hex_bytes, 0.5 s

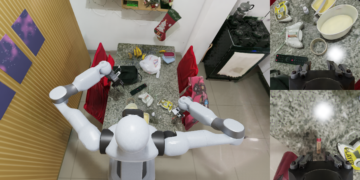R 399 1256 457, 4 100 3, -57 0 82, 28. L -99 1096 638, 36 93 -9, -71 21 -67, 44. Camera 1306, 1 86 50, 100 -2 0

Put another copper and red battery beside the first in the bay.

83B80E89C7FC80484CAF08008008008008008007FC
